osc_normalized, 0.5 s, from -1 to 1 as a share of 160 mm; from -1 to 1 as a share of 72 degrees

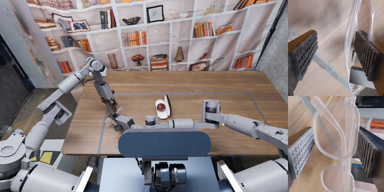R 441 219 79, 58 67 -47, 31 35 88, 46. L 506 223 101, -16 -22 -96, -62 -74 27, 43. Camera -147 36 917, 68 -1 -73, -1 -100 0

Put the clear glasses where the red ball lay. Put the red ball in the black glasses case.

[0.000, 0.000, 0.000, -0.001, -0.001, 0.001, 0.02, -0.008, -0.014, -0.049, -0.011, 0.005, 0.001, -0.10]
